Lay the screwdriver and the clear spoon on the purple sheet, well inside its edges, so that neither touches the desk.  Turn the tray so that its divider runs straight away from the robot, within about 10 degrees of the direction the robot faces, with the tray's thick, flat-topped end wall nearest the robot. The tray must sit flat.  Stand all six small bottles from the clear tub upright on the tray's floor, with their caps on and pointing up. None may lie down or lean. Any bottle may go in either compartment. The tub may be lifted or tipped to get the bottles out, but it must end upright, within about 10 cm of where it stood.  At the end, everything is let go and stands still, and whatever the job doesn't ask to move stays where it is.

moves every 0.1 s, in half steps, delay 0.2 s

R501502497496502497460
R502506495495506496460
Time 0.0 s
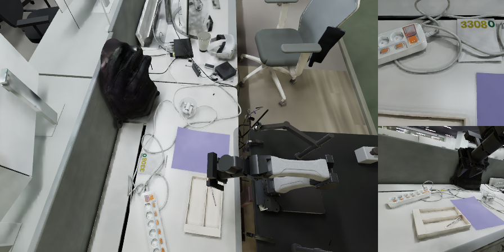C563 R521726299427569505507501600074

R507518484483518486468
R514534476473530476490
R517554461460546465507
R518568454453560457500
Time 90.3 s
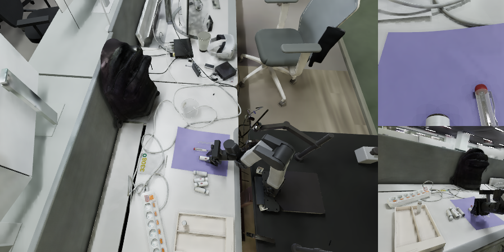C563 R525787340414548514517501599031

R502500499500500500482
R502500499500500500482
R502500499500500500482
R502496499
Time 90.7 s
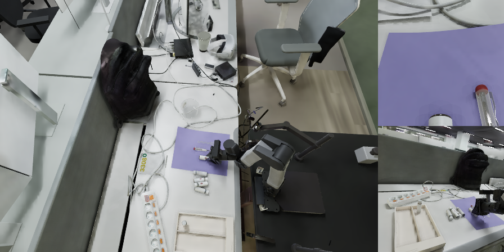C563 R525787340414548514517501599018

R502490499
R502468499
R502446499
R497416499
R487386505508498507490
R474368490518488504490
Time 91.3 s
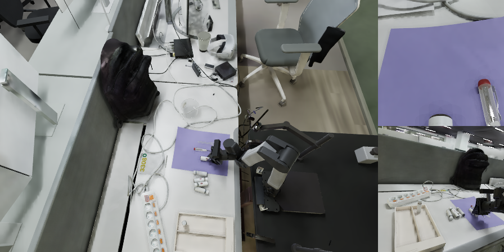C563 R527785339416553512517504599018

R465362469525480500490
R456370433539466488490
R453378412548456480490
R448384398560446476490
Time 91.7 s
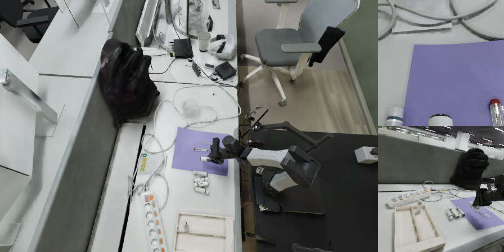C563 R525770332419559506509502600018

R446388399566442475490
R446398399569438475490
R446410402571434476490
R447438404571432475490
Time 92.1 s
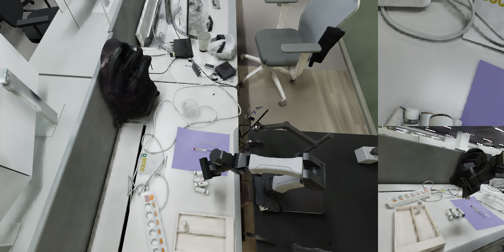C563 R519755309433574493472484594018

R449456405571430475490
R449470405568426478490
R447476404567424481490
R448488403565420482490
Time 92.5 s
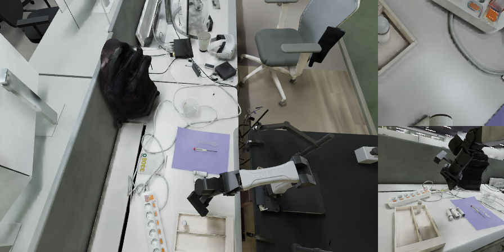C563 R512746287452588494432468566018

R447496404565418485490
R448506403563416486490
R448512403563414486490
R448522403563414486490
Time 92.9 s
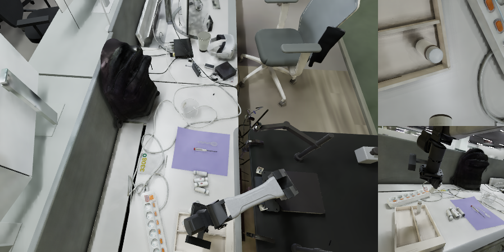C563 R507747268467594504407467519018

R447528401563412486490
R448532403561414487490
R449536405559414488490
R455540424551426492490
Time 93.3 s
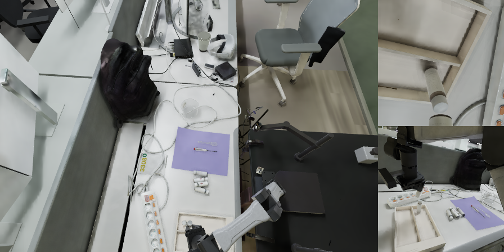C563 R501753250474595519407481468018

R460544440543438495490
R471548468530458497490
R477552488521474500490
R486556499514486501490
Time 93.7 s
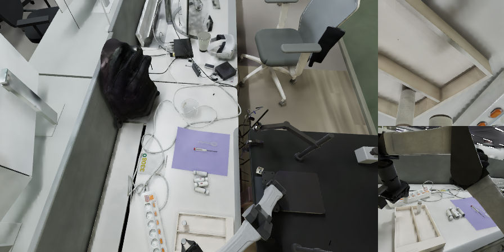C563 R496762236471591530425498434018

R500570509514490497490
R505578513513494495490
R508578514512494493490
R506564515512496493490
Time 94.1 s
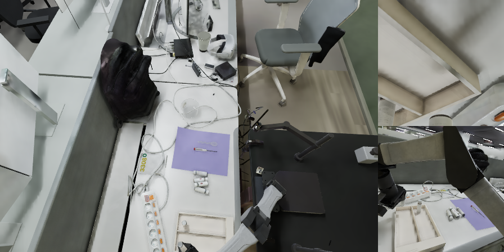C563 R493768234467589530429497429018

R505552513510496494490
R502542512510498497490
R502538515510498497490
R503534517509498495490
